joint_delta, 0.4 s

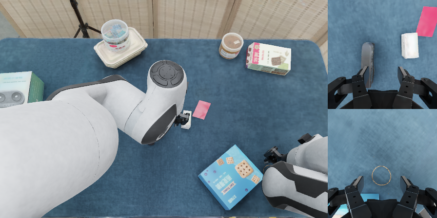R joints -48 6 26 -162 -11 167 -10, 344 -369 43, 0 0 -100, -72 -69 0, 66. L joints -20 16 -8 -133 4 150 -67, 468 2 92, 3 -2 -100, -15 -99 1, 52. Camera 227 -2 827, 36 2 -93, 8 -100 1

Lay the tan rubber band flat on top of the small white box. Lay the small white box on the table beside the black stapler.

R500500500500500500500499 L456584507628505437407518
